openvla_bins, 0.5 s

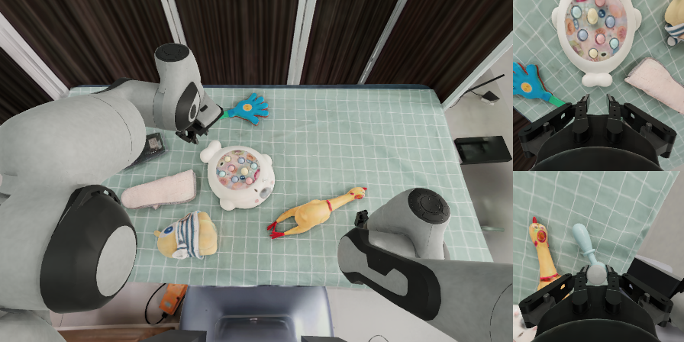R 294 194 781, 0 41 91, 31 87 -39, 34. L -177 -112 882, -1 41 91, -63 70 -32, 35. Camera 867, 0 -41 -91

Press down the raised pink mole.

128 134 143 129 128 128 21 123 124 130 128 128 128 113
